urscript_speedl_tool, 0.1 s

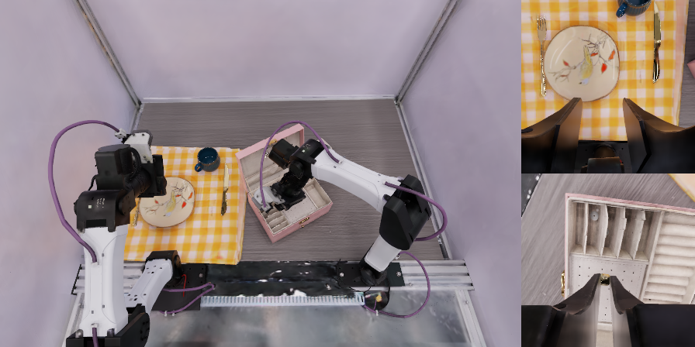R 62 815 349, -36 89 -28, -59 1 81, 9. L -290 663 361, 0 68 74, 100 0 1, 40. Camera 947, -1 87 50, 100 1 0

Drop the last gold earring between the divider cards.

speedl(in_tool([-0.041, -0.015, 0.073, 0.09, -0.03, 0.09]), a=5) # right
rq_move(255) # right
speedl(in_tool([0.000, 0.000, 0.000, 0.00, 0.00, 0.00]), a=5) # left
rq_move(137) # left
